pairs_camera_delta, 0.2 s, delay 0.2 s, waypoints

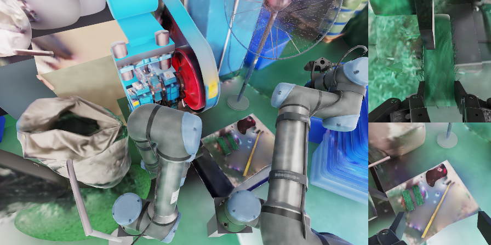R 462 -104 812, -1 9 100, 100 0 2, 87. L -74 142 1177, -29 0 96, 89 -36 27, 38. Camera 1089, 1 -57 -82

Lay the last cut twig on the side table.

R: position x=+0 y=+0 z=+0 grip=+1 | L: position x=+80 y=+42 z=-41 rotation rx=+0.0 ry=+0.4 rz=-0.1 grip=-12
